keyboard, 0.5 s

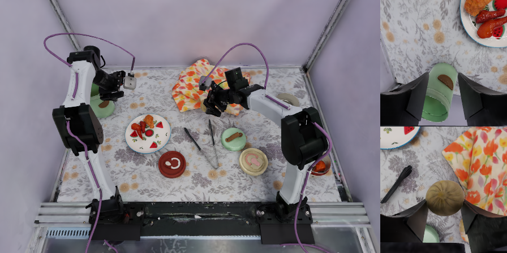R 67 808 590, -71 63 32, 31 -13 94, 57. L -318 764 628, 38 89 24, -1 27 -96, 53. Camera 937, -1 86 52, 100 2 0

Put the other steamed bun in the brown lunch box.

R> d62 f5 w7 k1 e6 l1 x6 L> d18 f35 s17 k6 e4
